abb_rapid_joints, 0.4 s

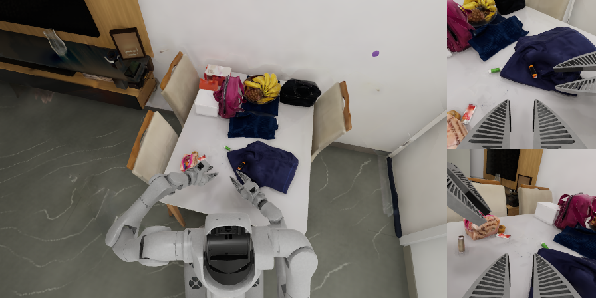R joints -95 -3 0 -138 -18 -15 35, 423 -68 135, 79 50 -35, 58 -79 18, 38. L joints 46 47 8 -148 -60 79 4, 436 53 172, 49 -50 -71, -76 -65 -7, 38. Camera -119 20 1330, 51 -2 -86, -3 -100 1
T_ROB_R: MoveAbsJ [-94.7,-2.7,-0.1,-138.2,-18.4,-14.9,35.0], vmax, fine, tool0;
T_ROB_R: g_MoveTo 38.4;
T_ROB_L: MoveAbsJ [46.5,47.0,8.5,-148.0,-59.9,78.9,4.3], vmax, fine, tool0;
T_ROB_L: g_MoveTo 38.2;

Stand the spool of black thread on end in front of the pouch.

T_ROB_R: MoveAbsJ [-95.6,-1.5,18.1,-135.8,-0.4,-12.5,44.0], vmax, fine, tool0;
T_ROB_R: g_MoveTo 40.1;
T_ROB_L: MoveAbsJ [25.4,31.5,33.7,-128.1,-80.9,79.1,42.0], vmax, fine, tool0;
T_ROB_L: g_MoveTo 38.6;
